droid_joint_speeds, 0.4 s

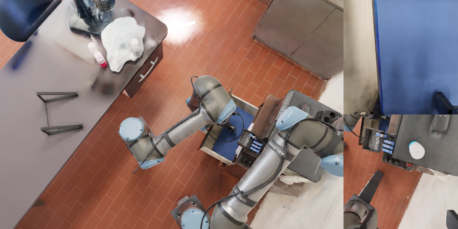R joints -70 -99 -55 -126 87 -22, 492 -244 1112, -13 -11 -99, 67 -74 0, 87. L joints -92 -165 -108 14 67 -30, 530 0 299, 19 -39 -90, 39 -81 44, 72. Camera 32 -33 2105, 13 19 -97, 82 -57 0

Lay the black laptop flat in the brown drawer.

[0.00, 0.00, 0.00, 0.00, 0.00, 0.00, 0.00, -0.02, -0.01, 0.02, -0.02, 0.04, -0.01, 0.18]
